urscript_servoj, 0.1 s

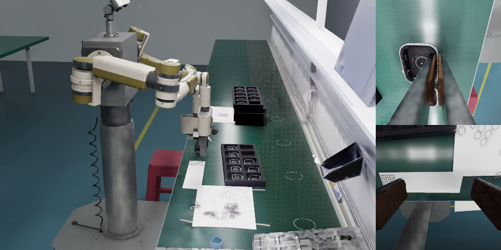R joints -7 66 -104 -96 -89 -100, 413 -160 150, 0 0 -100, 0 -100 0, 84. L joints 26 72 -103 -64 88 5, 359 110 32, 0 -1 -100, -100 1 0, 3. Camera 516 -1839 869, -10 93 -34, 99 10 0
servoj([-0.1160, 1.1463, -1.8206, -1.6831, -1.5529, -1.7428]) # right
rq_move(0) # right
servoj([0.4590, 1.2595, -1.7982, -1.1185, 1.5304, 0.0812]) # left
rq_move(247) # left

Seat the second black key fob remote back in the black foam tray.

servoj([0.4240, 1.2586, -1.8142, -1.1508, 1.5416, 0.0649]) # left
rq_move(255) # left
